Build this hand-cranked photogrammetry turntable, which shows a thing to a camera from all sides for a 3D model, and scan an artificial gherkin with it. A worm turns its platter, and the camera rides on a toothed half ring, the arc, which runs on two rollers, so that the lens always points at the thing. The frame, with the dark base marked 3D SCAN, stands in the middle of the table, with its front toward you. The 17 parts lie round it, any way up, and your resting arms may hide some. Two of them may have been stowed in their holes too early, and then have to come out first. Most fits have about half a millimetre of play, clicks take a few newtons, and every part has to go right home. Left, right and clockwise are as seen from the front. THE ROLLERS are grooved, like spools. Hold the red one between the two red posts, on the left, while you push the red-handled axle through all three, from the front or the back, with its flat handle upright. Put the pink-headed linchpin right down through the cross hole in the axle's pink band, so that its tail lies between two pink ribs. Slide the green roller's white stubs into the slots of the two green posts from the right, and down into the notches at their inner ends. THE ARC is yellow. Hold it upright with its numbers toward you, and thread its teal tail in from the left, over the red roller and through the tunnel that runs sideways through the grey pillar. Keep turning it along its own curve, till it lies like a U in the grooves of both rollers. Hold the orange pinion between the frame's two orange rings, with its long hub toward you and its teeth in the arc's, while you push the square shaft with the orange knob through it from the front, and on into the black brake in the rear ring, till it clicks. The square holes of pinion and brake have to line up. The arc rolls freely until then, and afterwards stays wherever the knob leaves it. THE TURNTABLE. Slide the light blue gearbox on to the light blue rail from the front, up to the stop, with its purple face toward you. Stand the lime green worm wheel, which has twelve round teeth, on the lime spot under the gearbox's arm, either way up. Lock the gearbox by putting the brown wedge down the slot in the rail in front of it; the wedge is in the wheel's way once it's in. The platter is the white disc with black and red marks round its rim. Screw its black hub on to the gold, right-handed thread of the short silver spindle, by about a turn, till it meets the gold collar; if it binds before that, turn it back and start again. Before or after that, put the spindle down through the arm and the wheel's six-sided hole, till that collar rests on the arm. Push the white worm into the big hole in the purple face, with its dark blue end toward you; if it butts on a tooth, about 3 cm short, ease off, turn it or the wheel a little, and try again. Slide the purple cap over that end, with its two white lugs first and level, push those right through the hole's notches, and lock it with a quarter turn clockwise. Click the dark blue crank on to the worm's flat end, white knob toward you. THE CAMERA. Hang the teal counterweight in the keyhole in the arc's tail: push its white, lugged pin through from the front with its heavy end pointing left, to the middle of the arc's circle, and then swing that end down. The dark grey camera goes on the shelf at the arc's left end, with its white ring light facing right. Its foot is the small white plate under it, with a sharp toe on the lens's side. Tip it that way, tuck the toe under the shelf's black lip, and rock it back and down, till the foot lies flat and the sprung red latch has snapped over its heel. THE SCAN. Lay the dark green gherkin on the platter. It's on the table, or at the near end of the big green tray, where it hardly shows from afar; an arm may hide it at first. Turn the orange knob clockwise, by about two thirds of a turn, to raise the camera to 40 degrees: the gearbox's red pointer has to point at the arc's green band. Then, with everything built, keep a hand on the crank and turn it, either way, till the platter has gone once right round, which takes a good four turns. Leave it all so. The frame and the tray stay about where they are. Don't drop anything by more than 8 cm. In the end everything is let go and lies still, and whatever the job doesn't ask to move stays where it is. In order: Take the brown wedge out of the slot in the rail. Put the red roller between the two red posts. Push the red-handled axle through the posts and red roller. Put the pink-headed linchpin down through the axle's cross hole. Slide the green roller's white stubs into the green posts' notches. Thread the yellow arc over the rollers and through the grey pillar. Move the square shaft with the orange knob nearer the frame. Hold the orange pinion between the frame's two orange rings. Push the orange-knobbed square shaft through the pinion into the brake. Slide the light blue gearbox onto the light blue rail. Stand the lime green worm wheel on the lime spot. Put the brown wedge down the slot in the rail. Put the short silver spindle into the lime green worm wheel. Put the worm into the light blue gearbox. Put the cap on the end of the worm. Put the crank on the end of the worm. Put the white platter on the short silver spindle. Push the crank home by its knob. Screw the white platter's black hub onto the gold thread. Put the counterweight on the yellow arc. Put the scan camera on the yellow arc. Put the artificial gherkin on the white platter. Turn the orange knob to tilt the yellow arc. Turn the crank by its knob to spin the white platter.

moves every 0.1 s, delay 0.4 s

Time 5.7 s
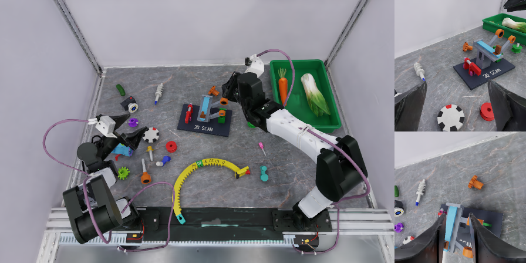C561 R518682399481536591591541503029 L440686366565486575576500435081

R474519481502512483500
R478520477504511482500
R482519475506511482500
R486517475508511483500
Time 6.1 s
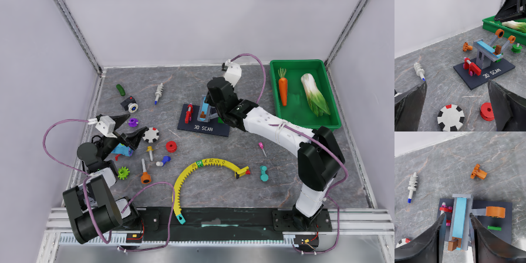C561 R505688395493542590595529494029 L440685366565486575576500435081

R492510482507509487500
R499507484508509490500
R504504486508508492500
R505505485508507492500
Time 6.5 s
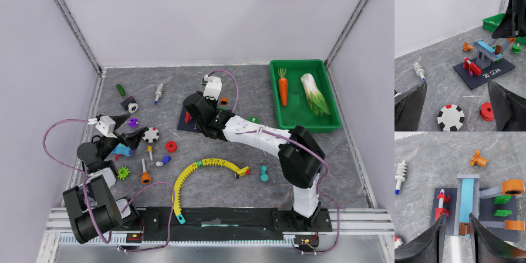C561 R497697387504540592598515489029 L440685366565486575576500435081

R503510483506505492500
R502508485506505493500
R502506488505504493500
R503507489505504493500
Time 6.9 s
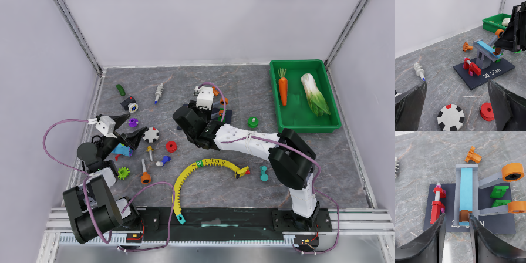C561 R496699383512534593598508485029 L440685366565486575576500435081

R502509489504504493500
R502510488504503493500
R501509489503503493500
R502508491503502493500
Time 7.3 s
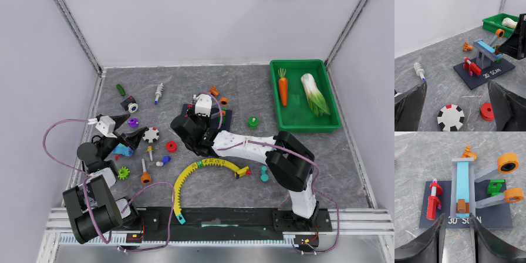C561 R496700380514530594598507483029 L440685366565486575576500435081

R502505494502502494500
R502505495502502494500
R502504495501502494500
R502504495501502494500
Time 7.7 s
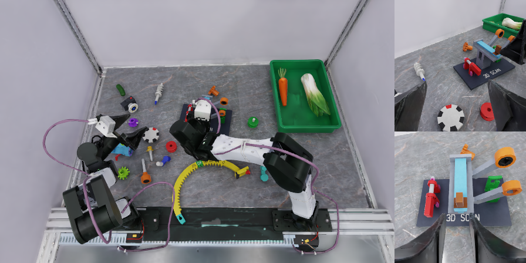C561 R496702378516527595598506482029 L440685366565486575576500435081

R501505495500501494500
R501503497500501495500
R502501498500500496500
R502499500
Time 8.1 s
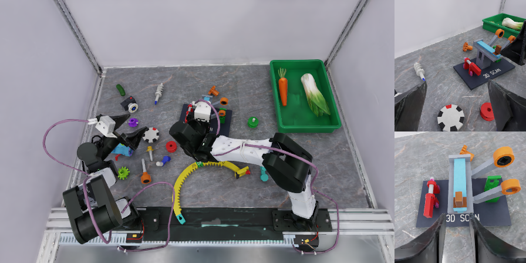C561 R496702378517526595598505481029 L440685366565486575576500435081

hold
hold
hold
R501499506499500501500
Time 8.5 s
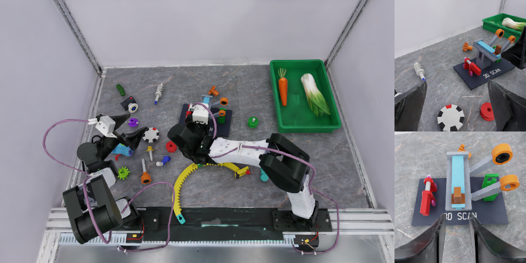C561 R496703377519525595598501480029 L440685366565486575576500435081

R503500512
R503500514
R501501515
R500501517498499503500
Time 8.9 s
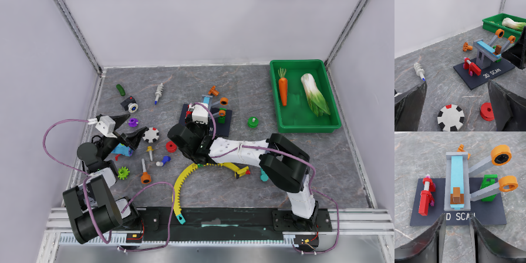C561 R496703377519525595598500480029 L440685366565486575576500435081

R498502518498499503500
R497501517499498504500
R495500517500498504500
R495499517500498505500
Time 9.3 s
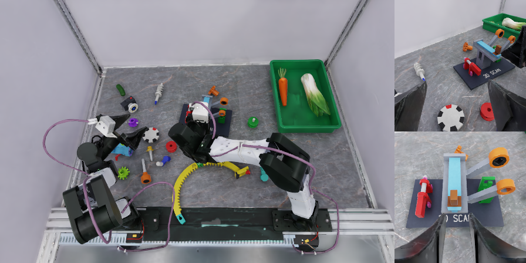C561 R498704378520525595598497480029 L440685366565486575576500435081

R495500515500498505500
R495499512500498505500
R494497510500499505500
R494496509500499505500
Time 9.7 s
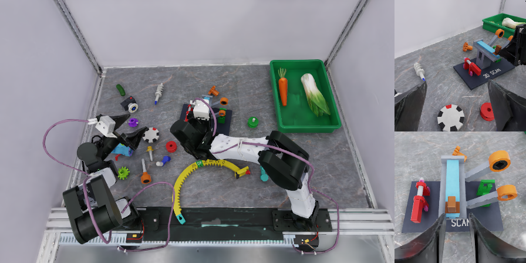C561 R499705381521526594598496480029 L440685366565486575576500435081

R494497508500499505500
R495497508500499505500
R496498507500499505500
R497499505500499504500
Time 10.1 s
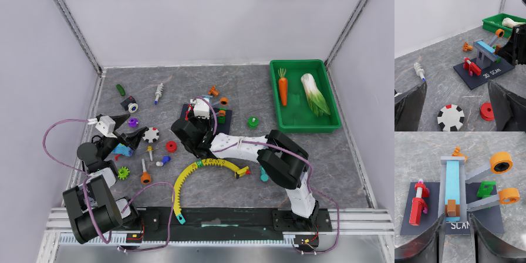C561 R499705382521526594598496480029 L440685366565486575576500435081

R497499503501499503500
R497499501
R498498500
hold
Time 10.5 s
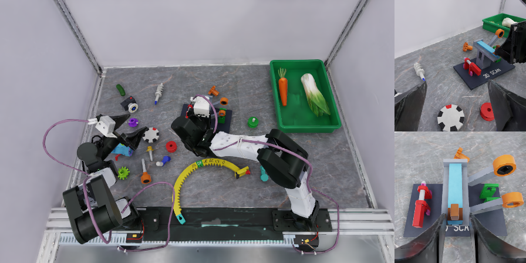C561 R498705384519527594598498481029 L440685366565486575576500435081

hold
hold
R501502499
R501501499
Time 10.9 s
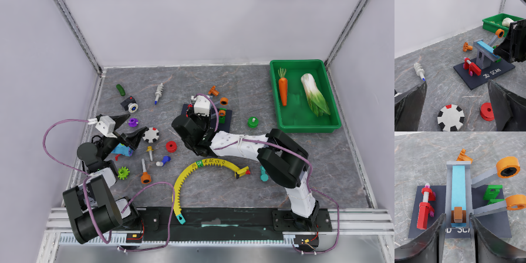C561 R497704384518527595598501481029 L440685366564486575576500435081

R501502499
R501502499
R501502499
R501502499
R501502499
R501502499
R501502499
R501502499
R501502499
R501502499
R501501499499501499472
R501501500500501499472
R501500500500501500483
R501500500500500500492
R501500500500500500492
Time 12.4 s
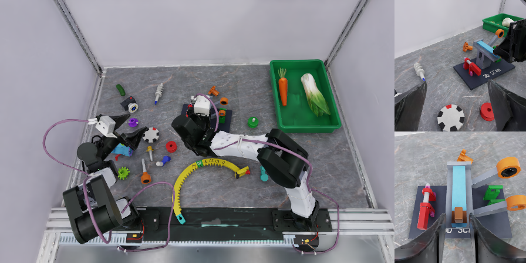C561 R497705384518526595598501481018 L440685366564486575576500435081

R501500500500500500492
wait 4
R500497499
R500494499
R500493500
R501490500
R501487500
R501485500
R501482500
R501479500
R500478499
R500475499
R501472500
R502471500
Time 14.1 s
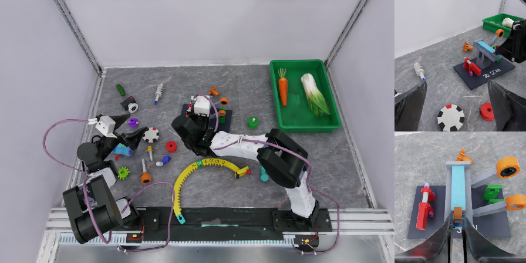C561 R498705384518527595598500481009 L440685366564486575576500435081

R502468501
R502465500
R502463501
R503460501503501501492
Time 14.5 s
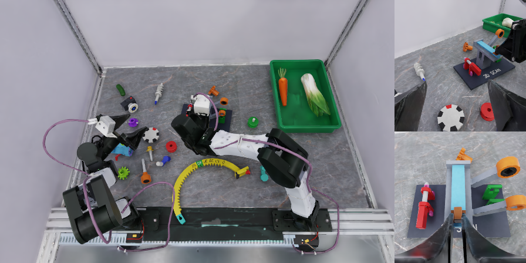C561 R497705384518528594598499481009 L440685366564486575576500435081

R503457501503502501492
R500500500500500500492
hold
hold
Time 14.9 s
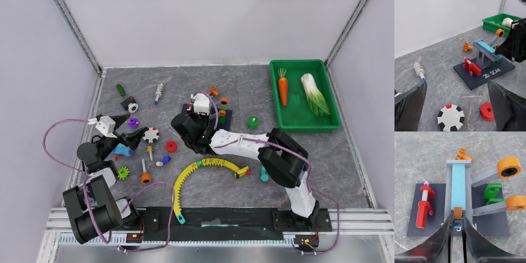C561 R497705384518530594598498482009 L440685366564486575576500435081

hold
hold
R499498499501500500506
R497497498502499501500
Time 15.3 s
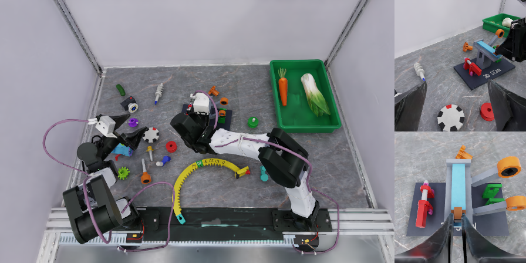C561 R497705384518530594598498482009 L440685366564486575576500435081

R497496499503500501500
R498495499504500501500
R498495499504500502500
R498494500504500502500
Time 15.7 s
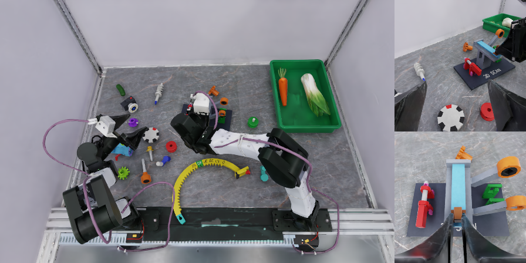C561 R497705384518530594598498482010 L440685366564486575576500435081

R498492500503500502500
R498491500
R498490500
R498489500
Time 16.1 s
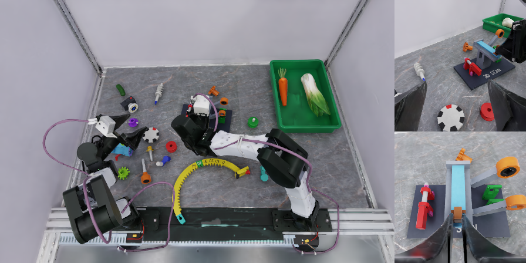C561 R498705384518526595598499481010 L440685366564486575576500435081

R498488500502500502500
R498487501502500502500
R497485501502500503500
R498484501503500503500
R498483501503500503500
R497482501503500503500
R498480501503500503500
R497479501503500503500
R497477501503500503500
R498474501503500503500
R498472501503500503500
R498469501503500503500
R498466500503500503500
R498463500502500503500
R498462500502500503500
R498460500502500503500
R499460499502500503500
R499461499502500503500
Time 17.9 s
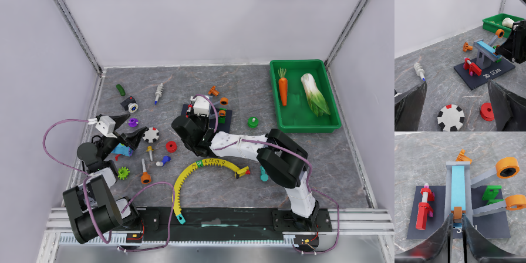C561 R497704384518526595598498481010 L440685366564486575576500435081

R499462499502500503500
R499462499502500503500
R500463498502499504500
R500465498502500504500
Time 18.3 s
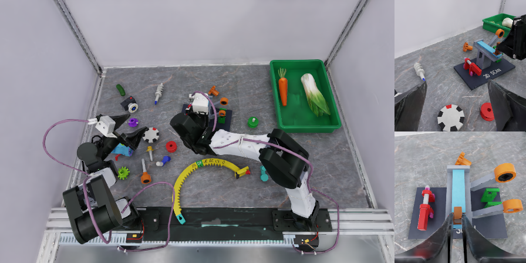C561 R497701384519527595598497481010 L440685366564486575576500435081

R500467498502500504500
R500471499502500504500
R500473499502500504500
R500474499502500504500
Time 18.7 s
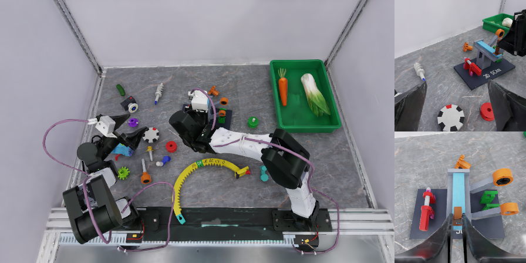C561 R497698384519527595598497482010 L440685366564486575576500435081

R500474499502500504500
R500475499502500504500
R499482499502500503500
R498492499
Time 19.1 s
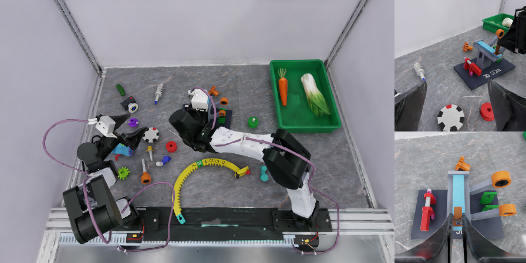C561 R497697384519527594598496482010 L440685366564486575576500435081

R498502500
R499506500
R498506500
R498506500
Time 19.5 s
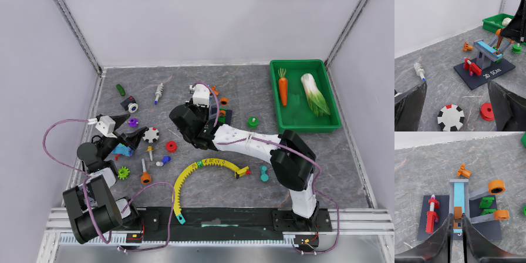C561 R497689384518526595598501482010 L440685366564486575576500435081

R498506500
R499506500
R499505500
R499505500
R499506500
R499505500
R499505501
R500503501
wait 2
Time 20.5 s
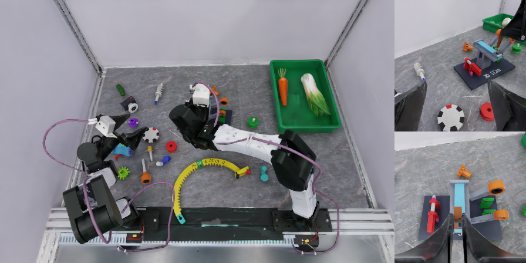C561 R497690384518526595598500482010 L440685366564486575576500435081

hold
hold
R506498498496496494500
R512495497492493488500
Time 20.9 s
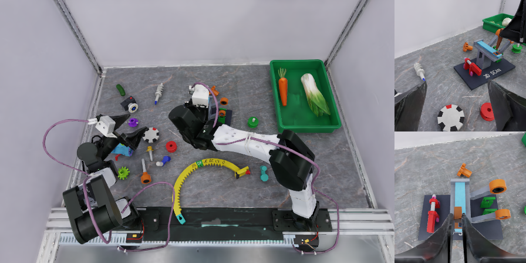C561 R497691384518526595598500482010 L440685366564486575576500435081

R515495495489489482500
R517494492486485479500
R518491491485484479500
R520491491485484479500
R520496491485484478500
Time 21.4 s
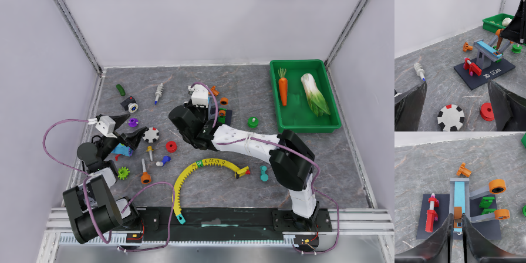C561 R497692383516528595599493485010 L440685366564486575576500435081

R519500490484483478500
R518503490484483478500
R518504490483483478500
R518505490483483479500
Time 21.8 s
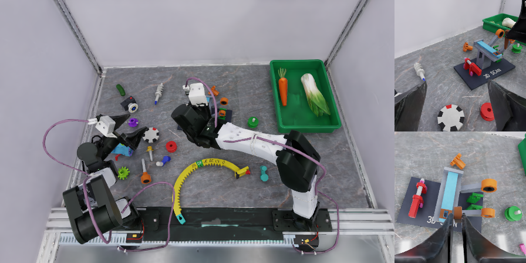C561 R501692381511537592596473500010 L440685366564486575576500435081

R518505489483483480500
R517505489483482481500
R516505489483482481500
R516506489483482482500
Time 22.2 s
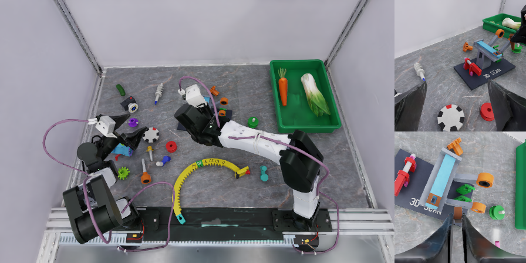C561 R504697378507549587587455518010 L440685366564486575576500435081

R516507489483483482500
R515509489483483482500
R515512489482483482500
R514515489481482482500
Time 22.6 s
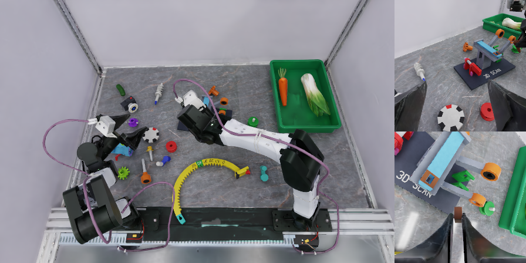C561 R507702375506560580573443537010 L440685366564486575576500435081

R514518489480482482500
R514521489479482482500
R514522488479482483500
R514521488479482484500
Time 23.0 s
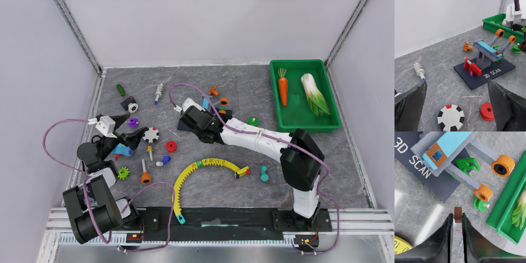C561 R511706372506570571557439555010 L440685366564486575576500435081

R514519488479482484500
R514520487478482484500
R515522486477483484500
R515520485476483485500
